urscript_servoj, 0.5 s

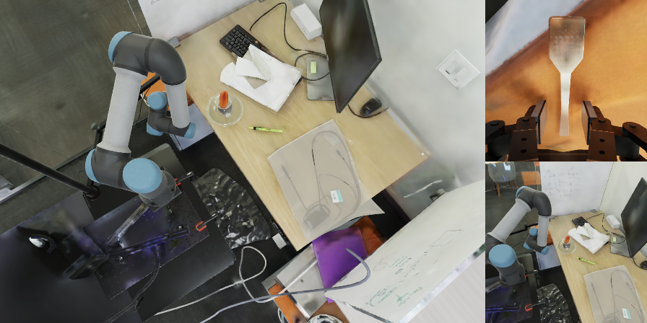R joints -143 -23 126 -225 -86 -188, 315 432 -130, 37 38 -85, -72 69 -1, 32. Camera 104 -432 1309, 19 24 -95, 79 -61 0
servoj([-2.4898, -0.3927, 2.2054, -3.9353, -1.4931, -3.2777])
rq_move(160)

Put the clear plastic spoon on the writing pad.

servoj([-2.4913, -0.3873, 2.1993, -3.9333, -1.4881, -3.2783])
rq_move(181)
